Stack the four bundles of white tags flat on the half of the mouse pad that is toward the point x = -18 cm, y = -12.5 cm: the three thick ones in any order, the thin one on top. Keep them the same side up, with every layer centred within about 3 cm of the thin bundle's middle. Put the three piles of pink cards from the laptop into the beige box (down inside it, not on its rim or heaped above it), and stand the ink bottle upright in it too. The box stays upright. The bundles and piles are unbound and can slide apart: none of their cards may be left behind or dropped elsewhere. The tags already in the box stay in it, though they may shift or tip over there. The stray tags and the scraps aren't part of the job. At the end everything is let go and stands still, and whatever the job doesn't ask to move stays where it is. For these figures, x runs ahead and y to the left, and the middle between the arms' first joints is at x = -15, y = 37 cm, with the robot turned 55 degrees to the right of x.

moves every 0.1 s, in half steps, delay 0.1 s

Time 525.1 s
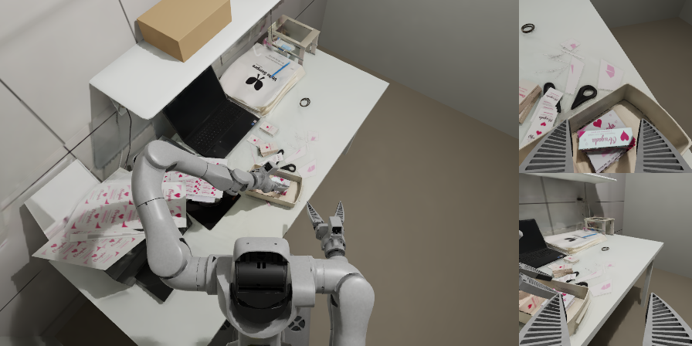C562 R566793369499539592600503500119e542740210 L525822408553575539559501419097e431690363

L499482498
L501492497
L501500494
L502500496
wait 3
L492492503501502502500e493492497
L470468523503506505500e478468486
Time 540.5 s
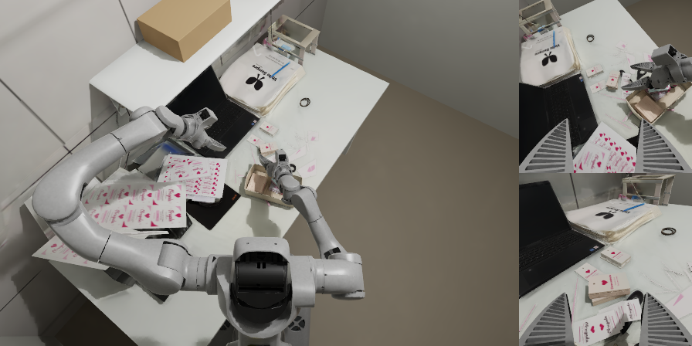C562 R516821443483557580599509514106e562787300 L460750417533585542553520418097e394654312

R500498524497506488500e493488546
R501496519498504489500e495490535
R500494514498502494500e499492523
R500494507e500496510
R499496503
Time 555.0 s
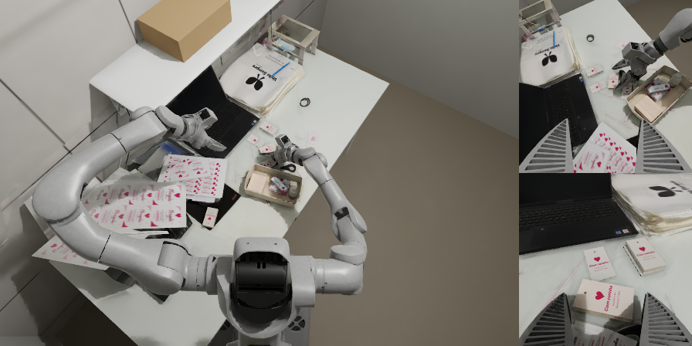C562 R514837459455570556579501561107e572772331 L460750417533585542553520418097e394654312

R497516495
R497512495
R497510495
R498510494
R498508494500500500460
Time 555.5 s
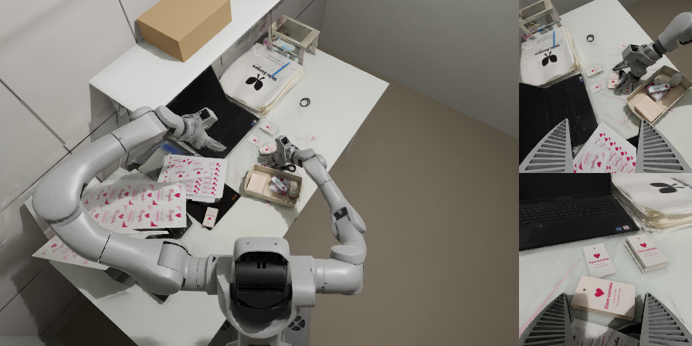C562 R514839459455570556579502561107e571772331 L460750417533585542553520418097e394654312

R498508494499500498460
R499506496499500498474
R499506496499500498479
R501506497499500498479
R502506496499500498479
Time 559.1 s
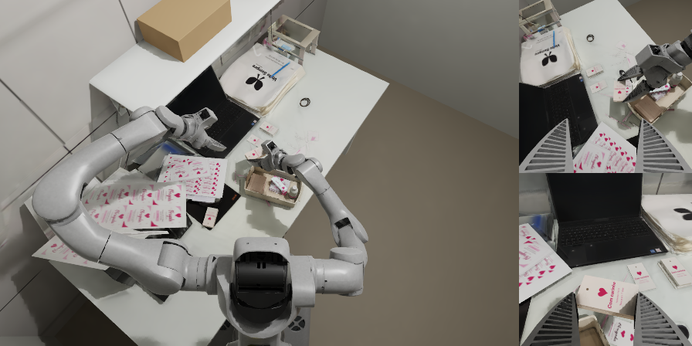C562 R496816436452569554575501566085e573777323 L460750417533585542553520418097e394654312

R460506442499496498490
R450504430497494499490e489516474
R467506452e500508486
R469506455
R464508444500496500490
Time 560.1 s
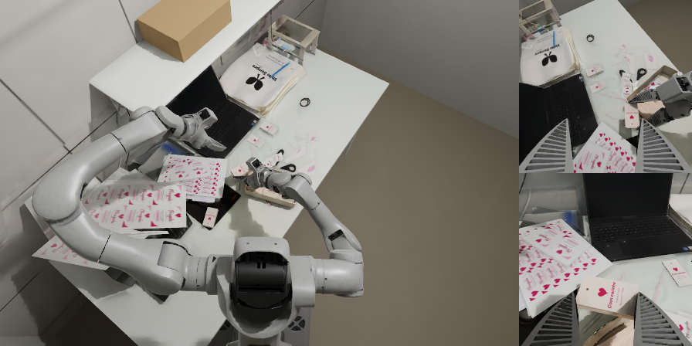C562 R480816414450570552572501569085e568782314 L460750417533585542553520418097e394654312

R466508451e501506487
R471506457
R466504451502498499490
R450508430498494501490
R467508452
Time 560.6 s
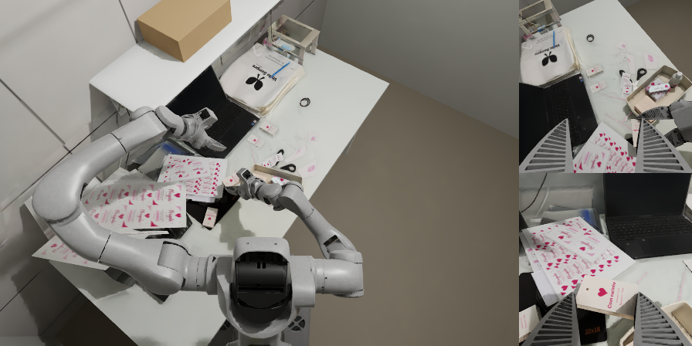C562 R470817400448570550570501572085e564784309 L460750417533585542553520418097e394654312

R469508455
R463510446500496500490e498506482
R450512430498494501490e498506480
R474506462
R473508460500498500490
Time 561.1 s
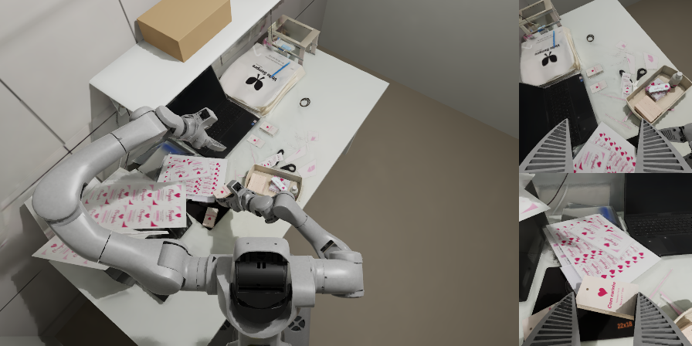C562 R462818390447570548568501573085e563786305 L460750417533585542553520418097e394654312

R461510447500496500490
R452514434e497504485
R469508458e509498503
R476512468500498500490
R468520461502496499490
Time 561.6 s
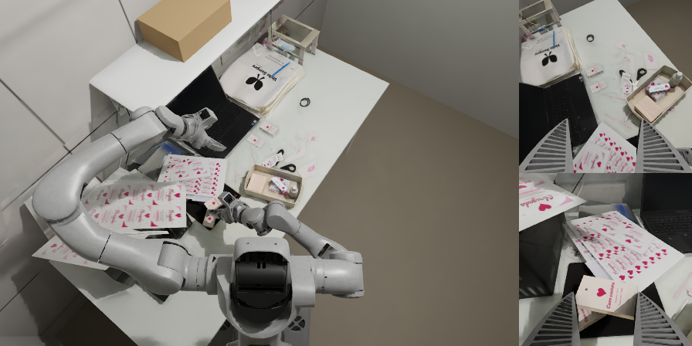C562 R453820377445570546566502575085e562787301 L460750417533585542553520418097e394654312

R460526445
R473518465
R482524474e507500495
R484534477e513500498
R491538487
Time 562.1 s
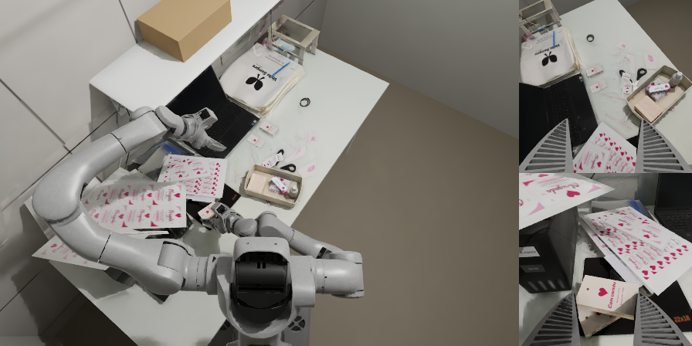C562 R447826369445570546565502576085e562787299 L460750417533585542553520418097e394654312

R498534497
R500528500
R500522500
R500516500
R502512499
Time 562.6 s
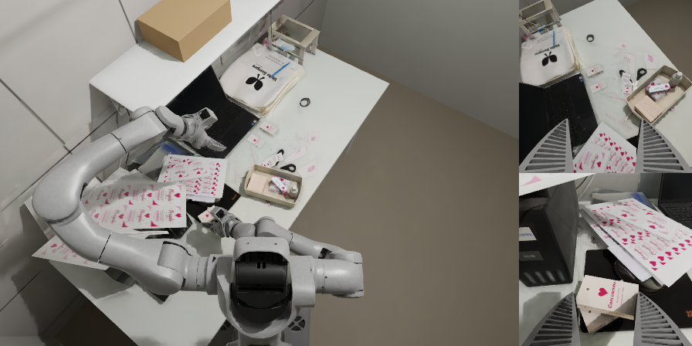C562 R446832368445570546565502576084e564787298 L460750417533585542553520418097e394654312

R502510499
R500508500
R499504498500498500514
R501504497500498500513
R501504497501498497512
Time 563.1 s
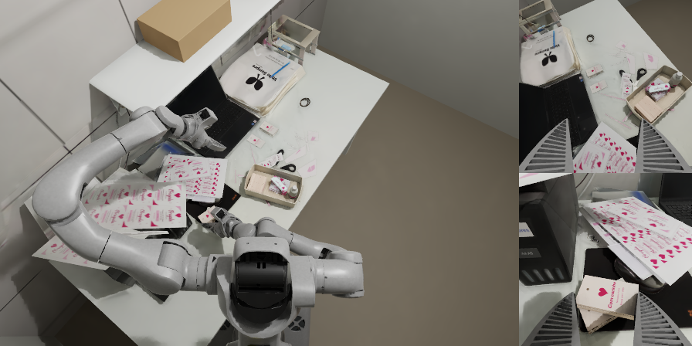C562 R446834368445570546565502576094e565787298 L460750417533585542553520418097e394654312

hold
hold
hold
hold
R500492500
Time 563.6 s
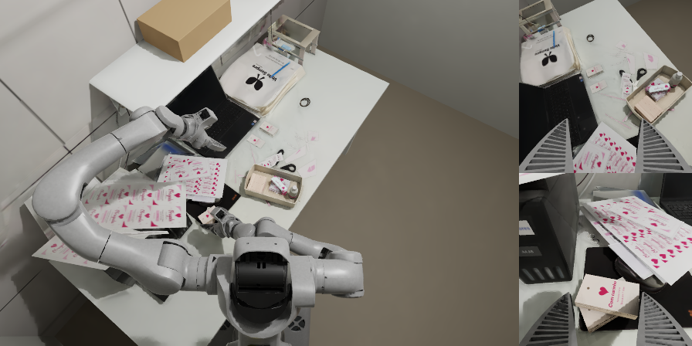C562 R446834368445570545565501576096e564787299 L460750417533585542553520418097e394654312

R500482500
R498456501
R497438499
R495430496499500503489
R495432493499500503489
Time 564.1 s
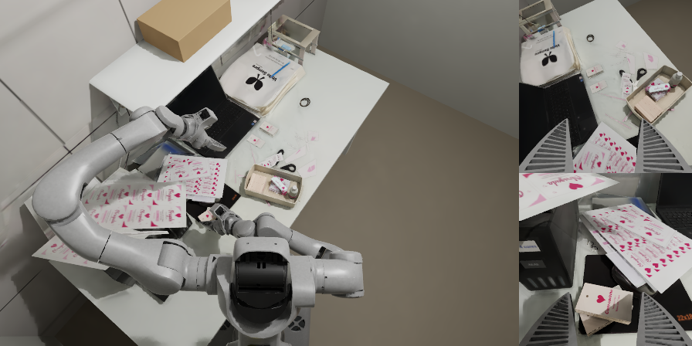C562 R446823369445570546565501576091e560787299 L460750417533585542553520418097e394654312

R495460493498500501494
R494486492
R498500494
hold
hold
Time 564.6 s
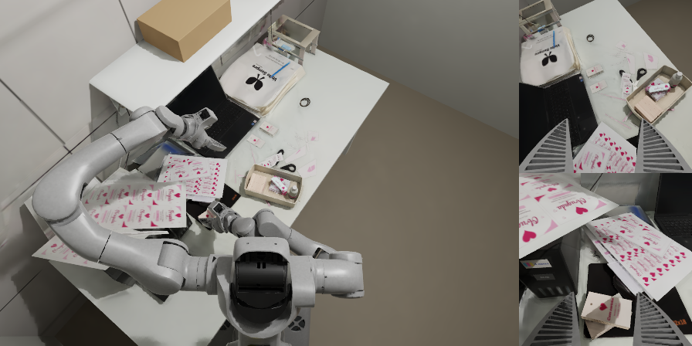C562 R446818368445570546565501576084e555787299 L460750417533585542553520418097e394654312

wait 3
R502500513e502500503
R510502549501508502500e498498511
R521504602502518503500e494496519
R533500650505528507500e489492530
R549498687506534508500e484490537
R570494714510536510500e481486542
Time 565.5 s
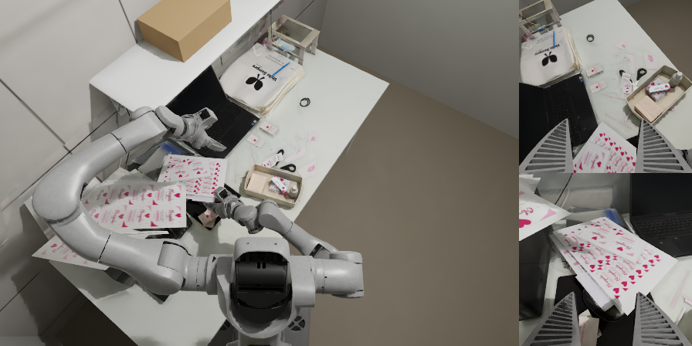C562 R452819390450568554575503566084e554786302 L460750417533585542553520418097e394654312

R593488730512538511500e478484546
R614486730512538511500e478480549
R629484720513534508500e476478553
R641488702515528507500e477474552
R641494673513524505500e481474550
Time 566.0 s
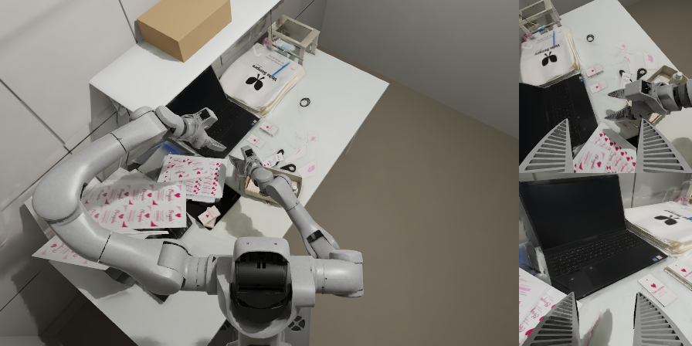C562 R485817452468557576593504537084e548781314 L460750417533585542553520418097e394654312

R636506642509518503500e482474549
R621514613507512500500e483472546
R601522583503506498500e486474539
R576526557e489478534
R553524539e492482527
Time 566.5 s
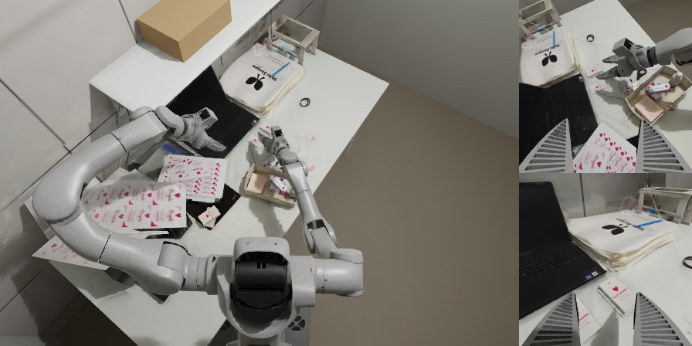C562 R514822476476553581596502527084e545776323 L460750417533585542553520418097e394654312

R534522525501498497500e494486519
R516512513e496490512
R504498509e497496507
R499492506
R499492506
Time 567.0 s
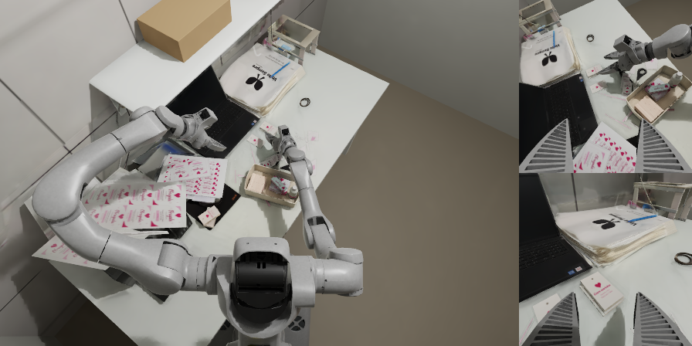C562 R520827480476554581596502527084e544774327 L460750417533585542553520418097e394654312

R501492504
R501492504
R501492504
R501494504
R499496503
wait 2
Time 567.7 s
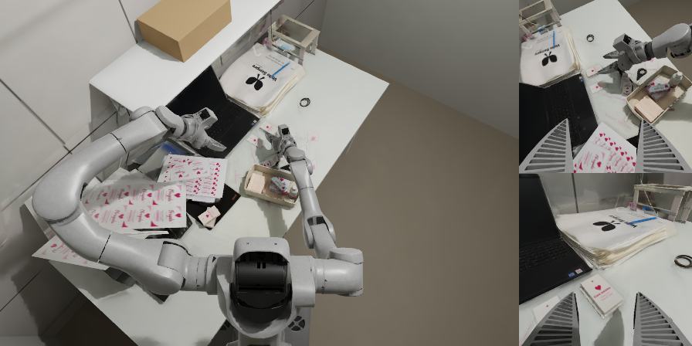C562 R520826481476553581596501528084e544773328 L460750417533585542553520418097e394654312

hold
R494506526500500500505
R485512552500500500505
R482526556
R486540546
R493540525
R496526512
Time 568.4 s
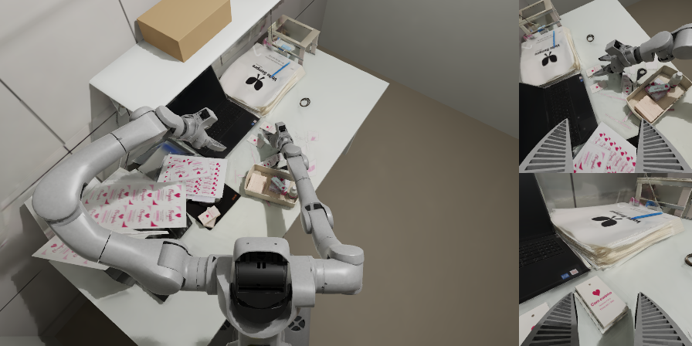C562 R518835490476554581596501528088e541763339 L460750417533585542553520418097e394654312

R497520507
R499518503
R499510503
R499506503
R499504503
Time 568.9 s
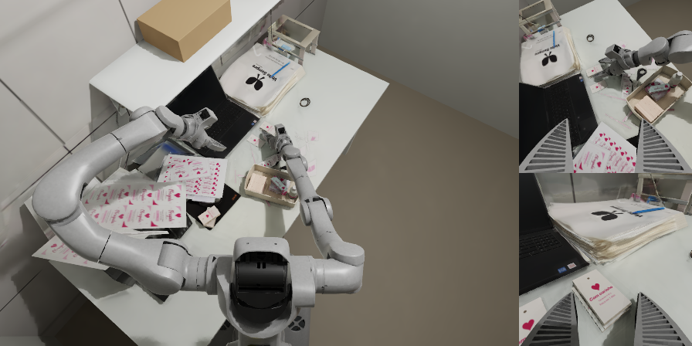C562 R517839491476554581596501528088e540758343 L460750417533585542553520418097e394654312

R501504502
R494504499
R489502498
R486500497
R488500496
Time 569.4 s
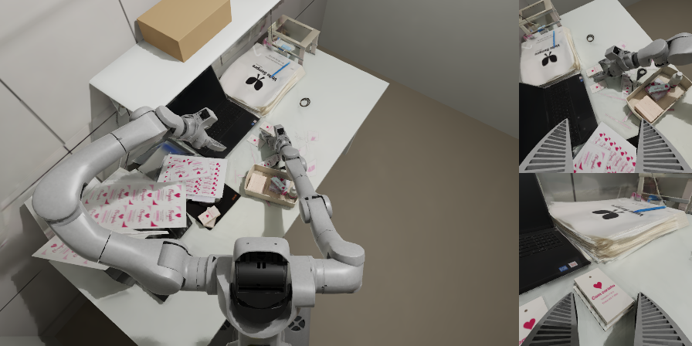C562 R516840491476553581596501528088e539756344 L460750417533585542553520418097e394654312

R494502495
R498510489
R500512490
R502512492497498499500
R502510492497498499496
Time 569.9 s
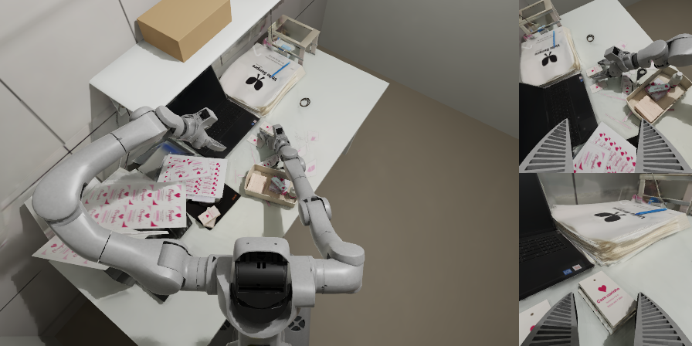C562 R515839490475553581596502528088e539758343 L460750417533585542553520418097e394654312

R502508492e512516489
R500508490500498500500
R512510492499498498500
R508510490499496498500
R502508489
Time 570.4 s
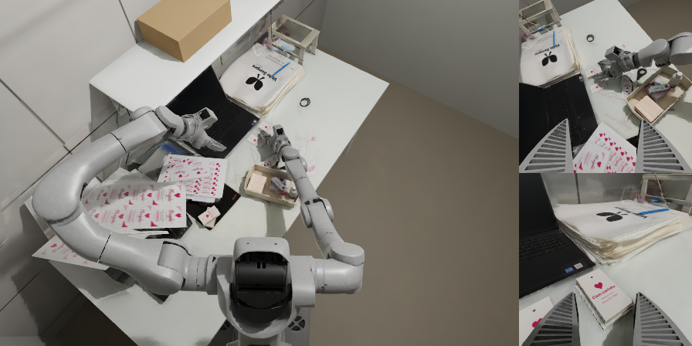C562 R515839490474553581595501530084e541760341 L460750417533585542553520418097e394654312

R501512487497496499494
R500512486497494499494
R502510489499494498494
R504510488499494498500
R501508484497490499493
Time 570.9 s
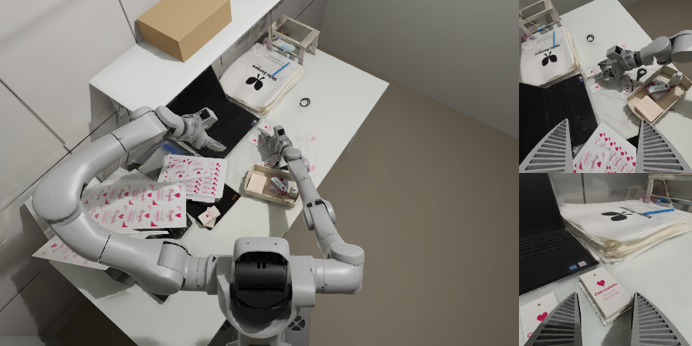C562 R514839488470553579594501535076e544763340 L460750417533585542553520418097e394654312

R503508483497488499495
R505508487499492498500
R504508488499492498495
R501510484500488500495
R504508488500490500500
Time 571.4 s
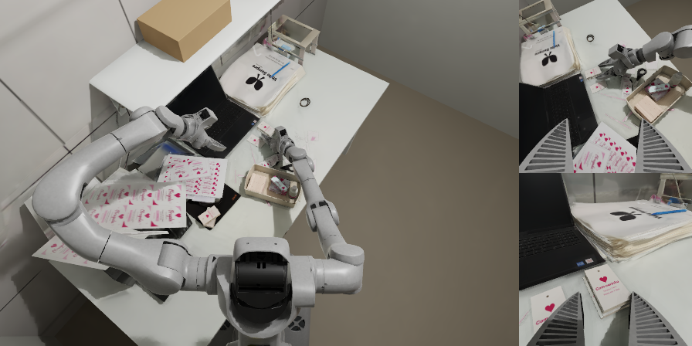C562 R514839485462553576590502544065e547764339 L460750417533585542553520418097e394654312

R507506495
R503504498
hold
hold
hold
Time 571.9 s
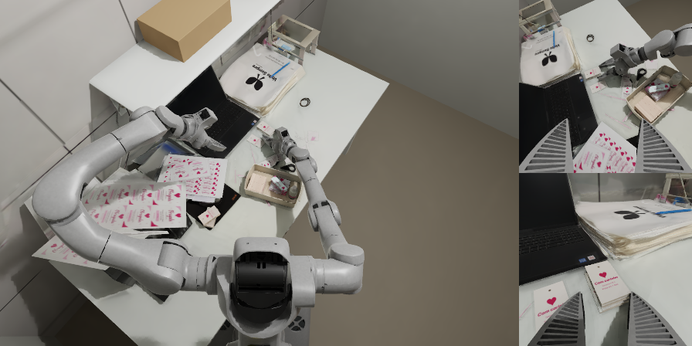C562 R515840484461553575589502545065e548764339 L460750417533585542553520418097e394654312

hold
R504500499
R510500500499504498500
R512500504499506498500
R511502505498506501500
R505502507498506501500
R500498510500506500500
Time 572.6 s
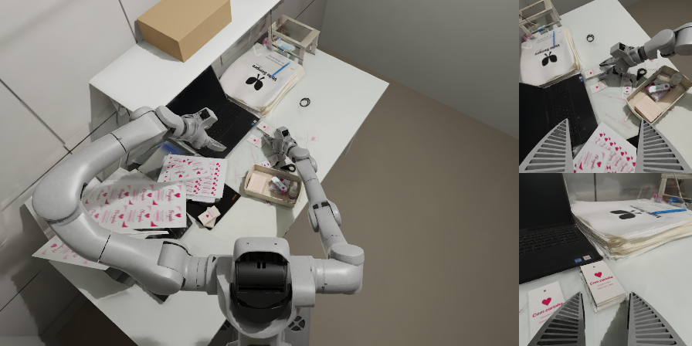C562 R517839485463554576590501543065e548765339 L460750417533585542553520418097e394654312

R495494511501506502500
R495496511
R495496511501504502500
R495494511500506500500
R494494509
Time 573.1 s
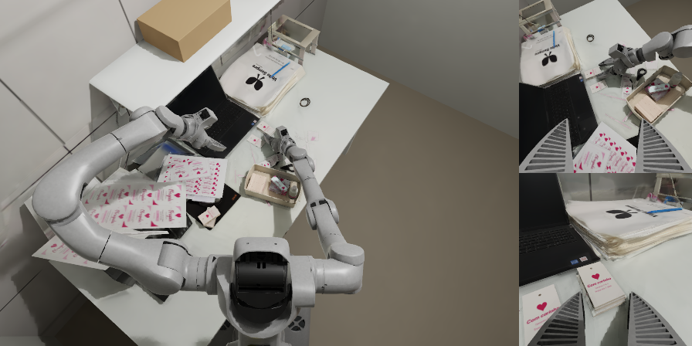C562 R516840487466554577592501539065e546763341 L460750417533585542553520418097e394654312

R495496506
R498496508
R498496508501504502500
R497494509
R495496506
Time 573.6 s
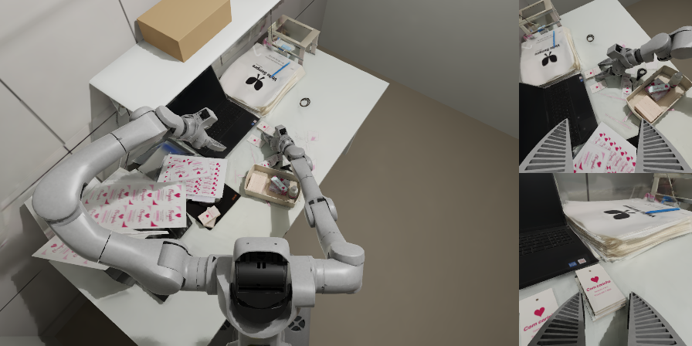C562 R516840488468554578593501538065e544760342 L460750417533585542553520418097e394654312

R497496507
R498496508501504502500
R497496507
R496494505
R498496504
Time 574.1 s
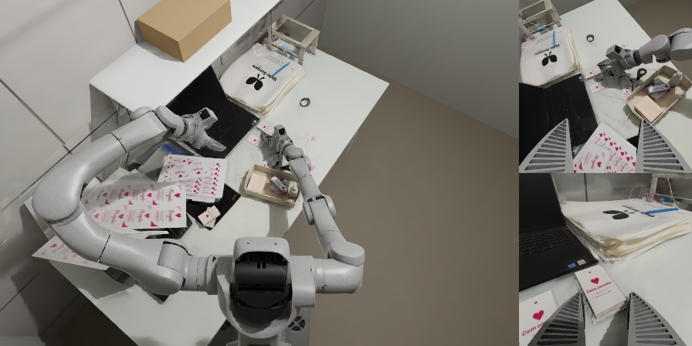C562 R515840489469554578593501536065e543758343 L460750417533585542553520418097e394654312

R499496503
R499496503
hold
hold
hold
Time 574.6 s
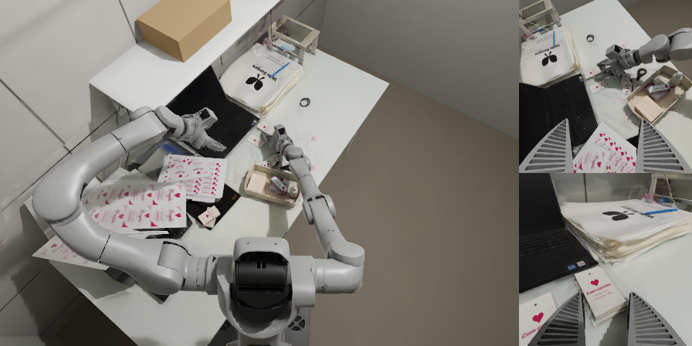C562 R515840489469553579593501536065e543758344 L460750417533585542553520418097e394654312

hold
R496500498
R493502497
R494508495
R494508495
R495502496
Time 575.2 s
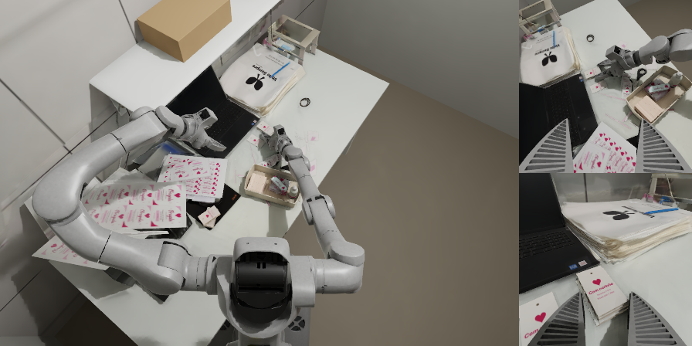C562 R514840489469553579593501536065e543759343 L460750417533585542553520418097e394654312

R494500495
R494504492497498499500
R497508492
R496508491499496498500
R495508489
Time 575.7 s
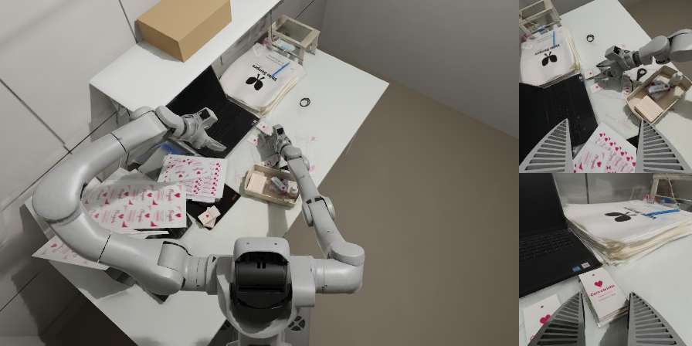C562 R512839489468553579593502537065e543760342 L460750417533585542553520418097e394654312

R497508488499496498500
R495510486499494498500
R494510487499494498500
R494510487
R491510484499494498500
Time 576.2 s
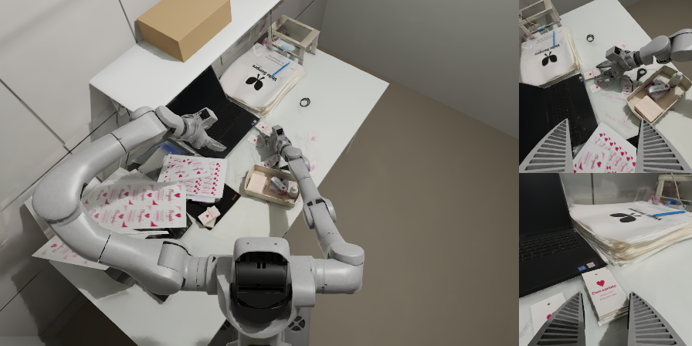C562 R511838487466553578592502539065e544762341 L460750417533585542553520418097e394654312

R493510483497492499500
R498510487
R502512492
R500512493
R500510493
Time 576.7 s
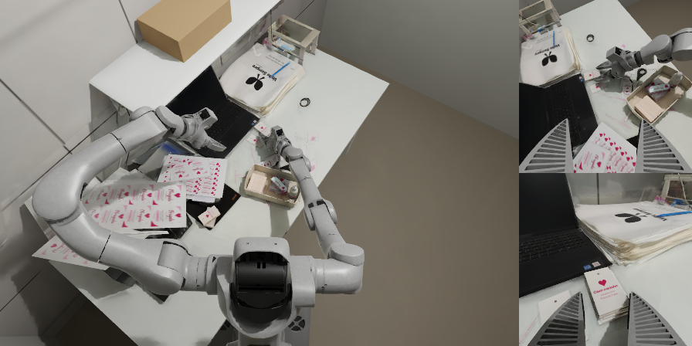C562 R510838486463553577591502542065e545763340 L460750417533585542553520418097e394654312

R500510493
R500510493
R501510494
R501510494
R501510494
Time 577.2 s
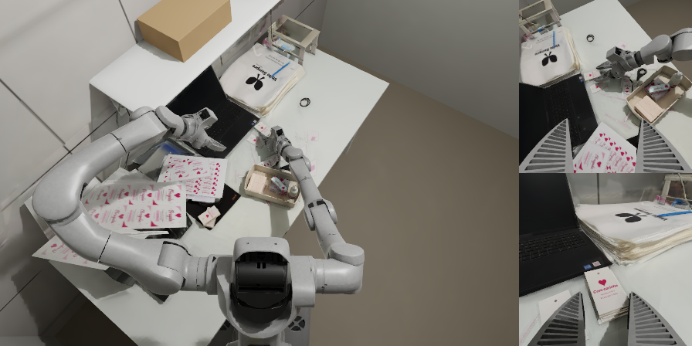C562 R510838486463553577591502542065e545763340 L460750417533585542553520418097e394654312

R501508494
R501508494
R501508494
R501510494
R501508494
R501508494
R501508494
R501508494
R499508496
R505506497
R509502496
R512502497496498498500
R512502497
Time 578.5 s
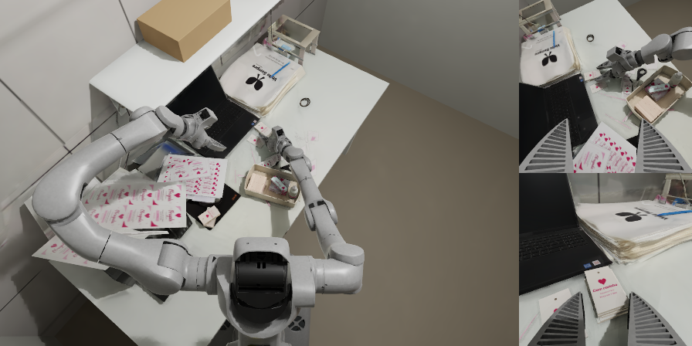C562 R510839485463554576590502543065e545763340 L460750417533585542553520418097e394654312

R512500499495496496500
R511496502494494495500
R513488508495494496500
R513488508496496498500
R510488510
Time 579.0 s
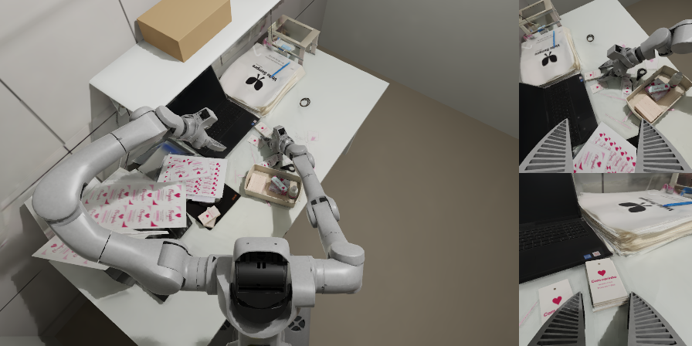C562 R513841484461559570588503547065e547761342 L460750417533585542553520418097e394654312

R507488510
R503488508
R501488509
R500490507
R500490507
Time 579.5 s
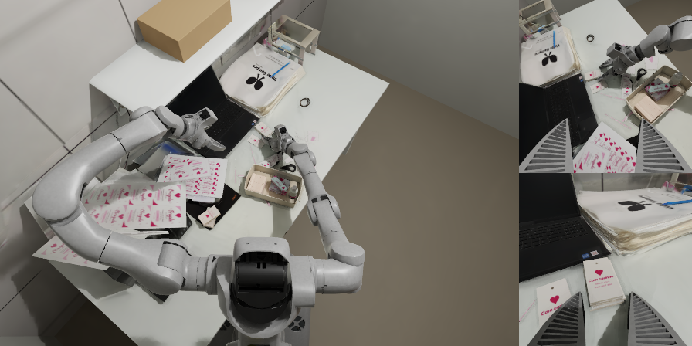C562 R513840484461560570588502547065e547760343 L460750417533585542553520418097e394654312

R500488507
R499492506
R501496504
hold
hold
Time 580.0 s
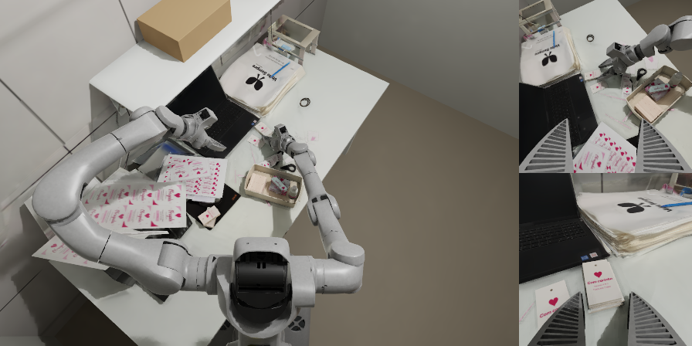C562 R514839485461559571588502547065e547760343 L460750417533585542553520418097e394654312

hold
hold
R497502499
R497504499
R497504499
hold
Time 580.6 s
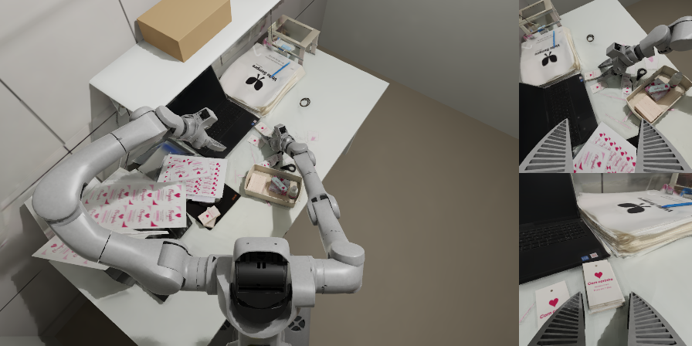C562 R513840485461559571588502547065e547760343 L460750417533585542553520418097e394654312

R500500500500500500460
R500500500500500500460
R500502500500500500477
R500502500500500500478
R499500498500500500478
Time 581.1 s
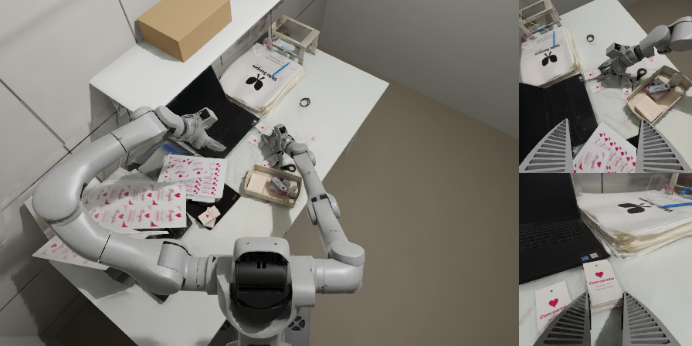C562 R513840485461559571588502547046e547759344 L460750417533585542553520418097e394654312

R499500498500500500478
R501506497
R503508498
R500490500
R500482500
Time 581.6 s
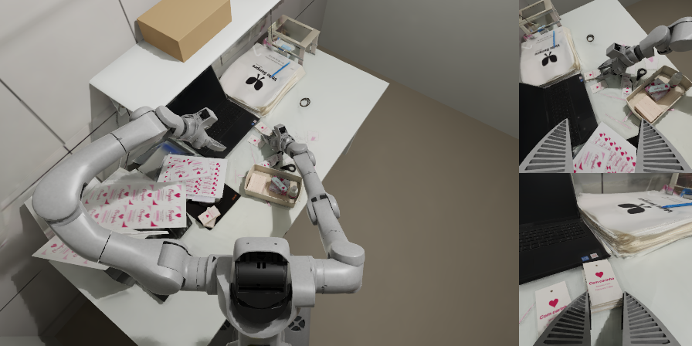C562 R513839485461559571588502547046e547760343 L460750417533585542553520418097e394654312

R502470499
R503464498
R503458498
R503458498
R502476499
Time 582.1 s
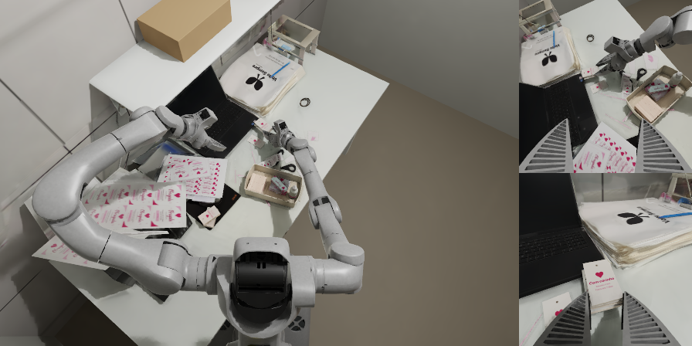C562 R513830485462559571588501547046e549763341 L460750417533585542553520418097e394654312

R502494499
hold
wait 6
R486484476500488500490
R476468454500478500490
R472468442501478497490
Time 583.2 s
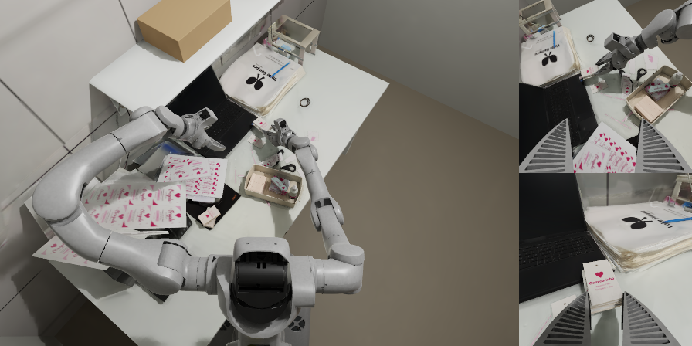C562 R510825480456559568584502554046e552766338 L460750417533585542553520418097e394654312

R474476438501480497490
R470482436499482498490
R471486437499482498490
R466486433500482500490
R469486434500482500490
